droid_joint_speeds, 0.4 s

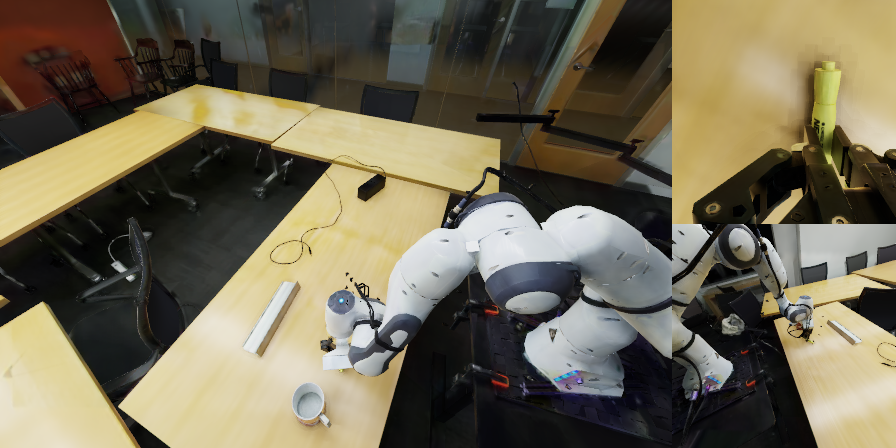R joints 13 57 -3 -106 9 162 71, 590 96 17, 1 0 -100, 94 35 1, 15. Camera 494 433 978, 21 -68 -70, -96 -28 -1

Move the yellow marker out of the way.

[0.00, 0.00, 0.00, 0.00, 0.00, 0.00, 0.00, 1.00]
